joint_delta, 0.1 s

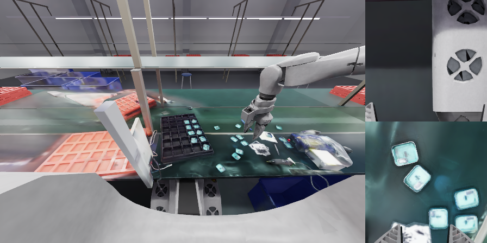R joints 51 -68 -150 -119 7 -24 70, 188 -367 133, 3 -14 -99, 94 33 -1, 51. L joints 151 1 -9 -121 -1 33 -8, -176 288 -242, 37 0 -93, 0 -100 0, 118. Base. Camera -229 24 564, 78 0 -63, 0 -100 0

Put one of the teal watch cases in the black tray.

R535508447480477561468499
